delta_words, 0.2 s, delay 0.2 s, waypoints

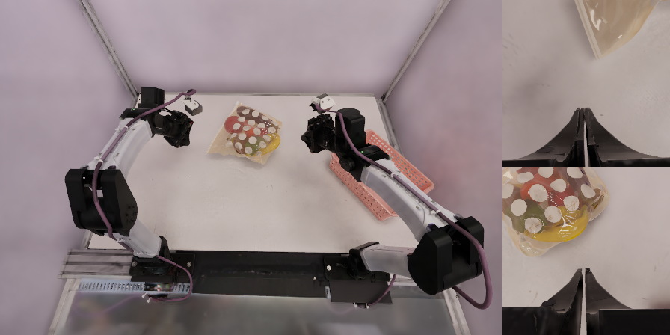R 166 636 483, -47 44 76, 86 5 50, 0. L -223 695 514, 44 77 45, 71 1 -71, 0. Camera 838, 0 87 50, 100 1 0

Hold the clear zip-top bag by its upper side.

R left 47 up 1 away 29 tipnear 4 ccw 14 tipright 6 L right 14 down 13 away 38 tipnear 3 cw 10 tipleft 4
